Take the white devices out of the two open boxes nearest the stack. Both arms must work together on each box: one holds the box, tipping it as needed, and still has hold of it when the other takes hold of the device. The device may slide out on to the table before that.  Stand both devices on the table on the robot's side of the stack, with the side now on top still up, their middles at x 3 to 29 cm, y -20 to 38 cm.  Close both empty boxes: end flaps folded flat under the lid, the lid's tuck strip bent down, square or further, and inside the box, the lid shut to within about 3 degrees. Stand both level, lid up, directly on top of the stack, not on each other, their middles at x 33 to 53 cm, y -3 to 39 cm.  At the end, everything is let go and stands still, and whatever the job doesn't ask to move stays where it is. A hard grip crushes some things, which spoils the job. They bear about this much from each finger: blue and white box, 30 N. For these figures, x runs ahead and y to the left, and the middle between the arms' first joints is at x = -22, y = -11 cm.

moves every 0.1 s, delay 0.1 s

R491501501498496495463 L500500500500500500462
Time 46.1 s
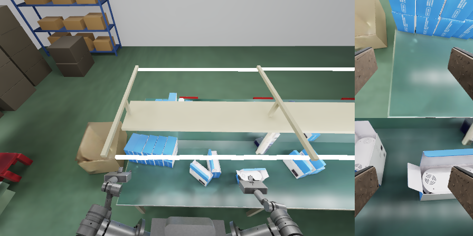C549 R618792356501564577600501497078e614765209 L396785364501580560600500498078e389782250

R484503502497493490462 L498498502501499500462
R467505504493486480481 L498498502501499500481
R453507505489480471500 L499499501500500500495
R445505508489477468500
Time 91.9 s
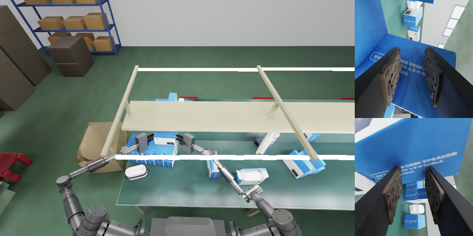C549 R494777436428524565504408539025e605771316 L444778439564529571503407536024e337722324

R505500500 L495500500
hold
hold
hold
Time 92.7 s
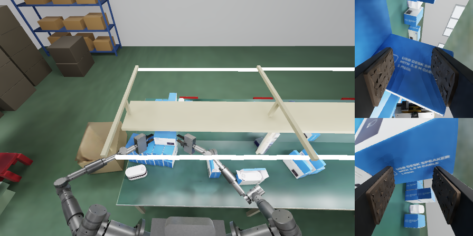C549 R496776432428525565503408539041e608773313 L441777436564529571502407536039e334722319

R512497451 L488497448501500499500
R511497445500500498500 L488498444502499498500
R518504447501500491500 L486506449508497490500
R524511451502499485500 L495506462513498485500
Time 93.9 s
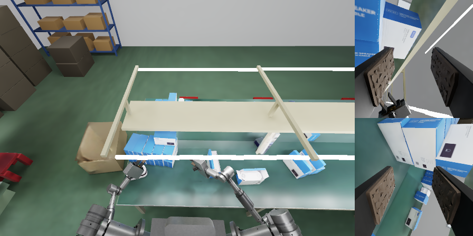C549 R523785383448556565458417537041e626783281 L430784393559470575464407491039e390782249

R551514470487509494500 L526522487499509533500
R552513473485511497500 L529522487498510535500
R552512473486512497500 L527525486497509536500e449481502
R552513473486512496500 L527524486498509536500e443477513
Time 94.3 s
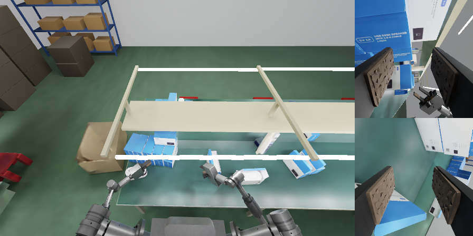C549 R544791369462572558458430558041e632782273 L442793387576503565509401493039e374777249

R548514482487517496500 L526523487499509536500
R543514490489522495500 L525522487499510535500
R534515503492528492500 L518514491500508525500
R526515514494533490500 L511508496501504516500
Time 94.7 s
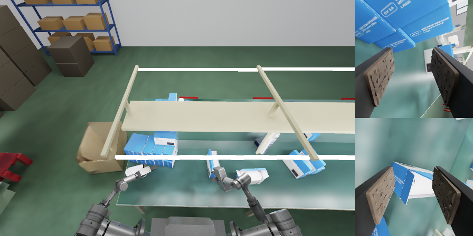C549 R565798362484584552476446581041e631782268 L452804381572542555555417491039e356770257

R515509513497525493500e462507519 L506503498500502507500
R508505509499516495500e475504511
R503503504499507498500
hold
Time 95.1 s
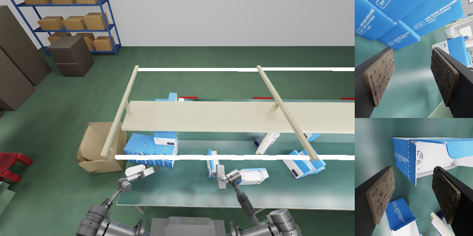C549 R572802366509587548499452587041e619785275 L454805380569549553563423490039e358771259

hold
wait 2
R500505502499501498500
R500510504497502496500
R500519509494503493500
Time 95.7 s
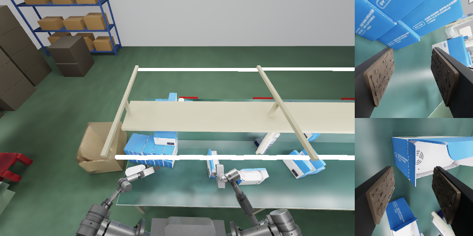C549 R572804367512588547499453588041e617785277 L454805380569549553563423490039e358771259

R499527512492504490500
R500523511495503493500
R501518509498501498500
R502512506
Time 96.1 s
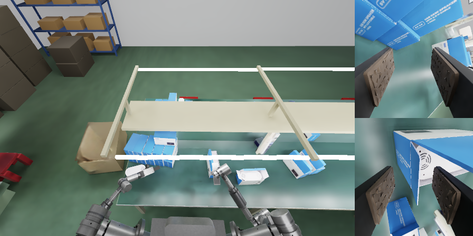C549 R572813371522590538498461592041e612784284 L454805380569549553563423490039e358771259

R502508504
R501504501
hold
hold
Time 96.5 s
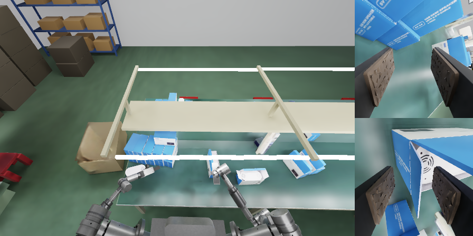C549 R572816373523590538498462592041e613784284 L454805380569549553563423490039e358771259

hold
R500501498500500500465
R500502497500500500465
R500501498500500500484
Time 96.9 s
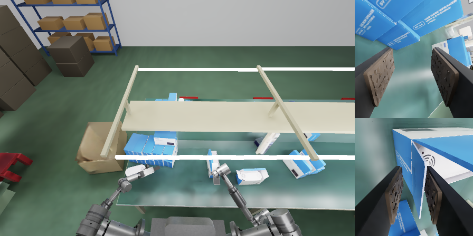C549 R573817372523590538499462592014e613784284 L454805380569549553563423490039e358771259

hold
hold
hold
hold
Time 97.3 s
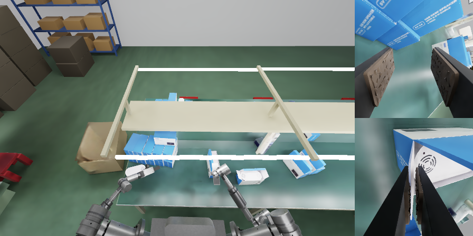C549 R572817372523590538499462592004e613785283 L454805380569549553563423490039e358771259

hold
R500500500500500500496
hold
hold
hold
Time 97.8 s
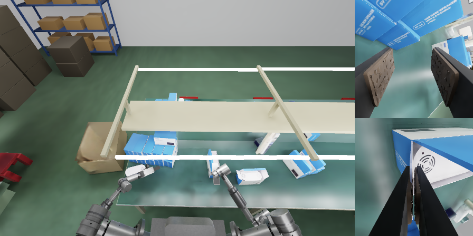C549 R572816372522590538499461592001e613784284 L454805380569549553563423490039e358771259

hold
R500498501499500499506
R499495502498499499500
R494491502496496500500
R489488502495493500500
R476492492498483500500
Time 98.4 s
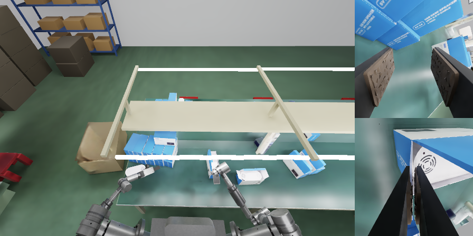C549 R571815372523591534495466594001e612784286 L454805380569549553563423490039e358771259

R464498481502474500500
R460501478503473501500
R461501480502473501500
R459500482502472501500
